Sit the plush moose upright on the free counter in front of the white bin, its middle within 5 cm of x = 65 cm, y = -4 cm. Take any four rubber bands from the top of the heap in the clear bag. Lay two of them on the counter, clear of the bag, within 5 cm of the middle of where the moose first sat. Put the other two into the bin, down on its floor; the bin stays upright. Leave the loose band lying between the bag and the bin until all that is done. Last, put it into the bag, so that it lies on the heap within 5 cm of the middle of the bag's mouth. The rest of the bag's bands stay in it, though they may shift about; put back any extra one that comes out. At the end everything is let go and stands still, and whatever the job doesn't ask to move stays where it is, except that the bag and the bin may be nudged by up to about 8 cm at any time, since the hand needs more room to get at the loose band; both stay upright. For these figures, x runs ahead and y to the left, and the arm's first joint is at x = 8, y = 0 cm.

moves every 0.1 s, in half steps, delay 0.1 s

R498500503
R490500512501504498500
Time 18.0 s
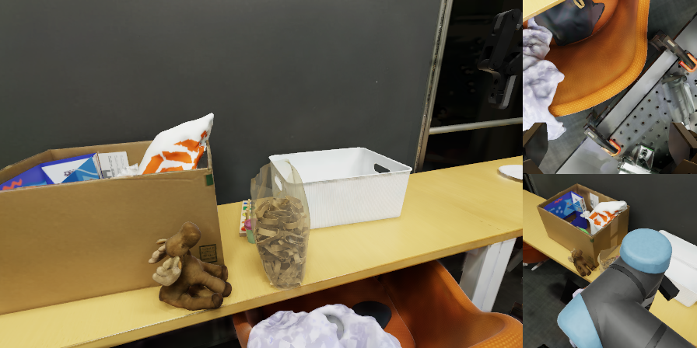C520 R586510331502600501598499483085

R478498527503508499500
R463500543506512499500
R449502555507514500500
R432506563508518498500
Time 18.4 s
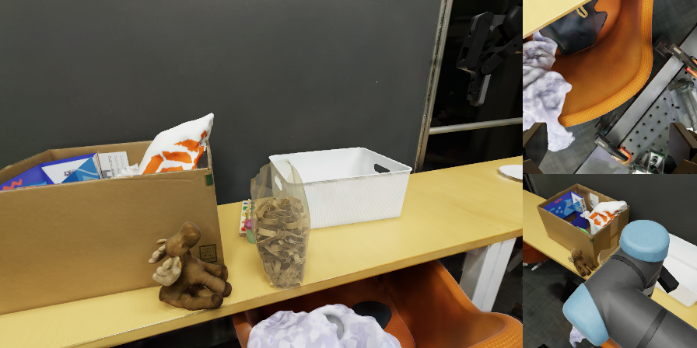C520 R581510336502600504597499477085

R416508570508522498500
R398516575510524499500
R381524576511526502500
R362534572514528504500
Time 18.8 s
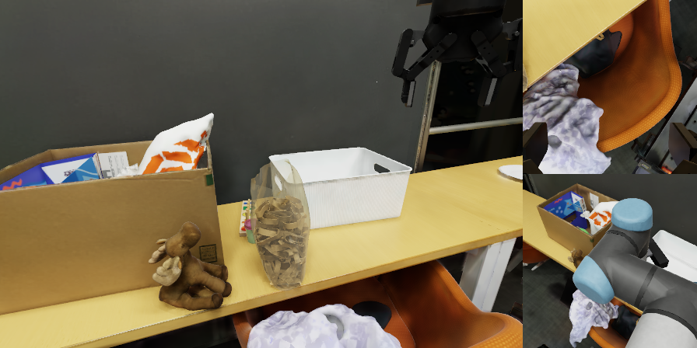C520 R565512350503599510593500464085

R349542563513528506500
R335552552515528507500
R323560540512530510500
R316570526512530510500
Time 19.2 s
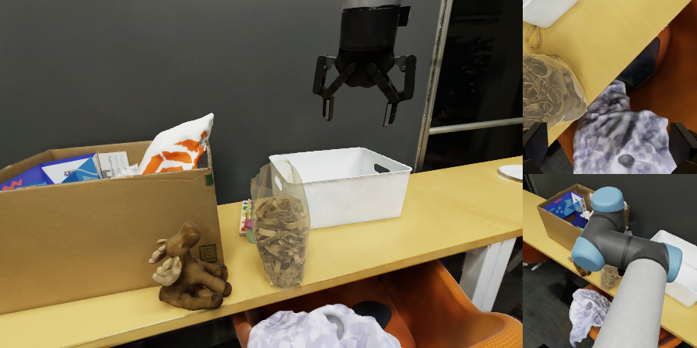C520 R537519361502598518585508448085

R314578510510530514500
R316584492510528514500
R324588476509526515500
R334588464508524514500
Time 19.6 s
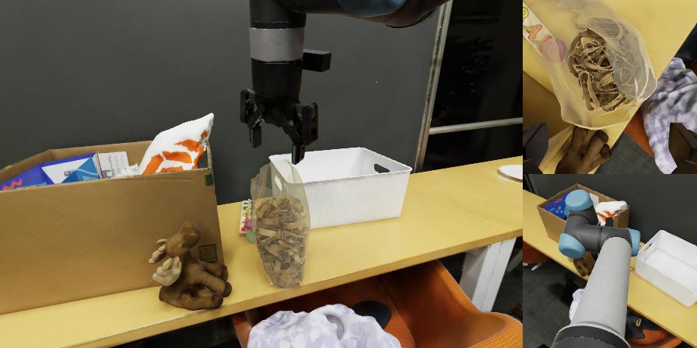C520 R503533363497597526572520434085

R350586457508522514500
R367582452506520513500
R389574451504516512500
R410562455502514511500
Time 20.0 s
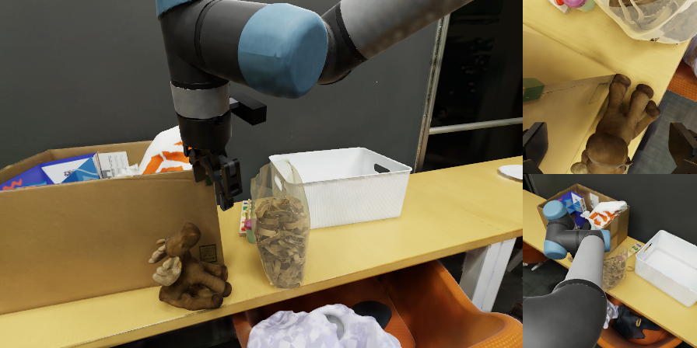C520 R476547356492595531560529426085

R435548464502510508500
R461532475500506504500
R484518488
R496508495
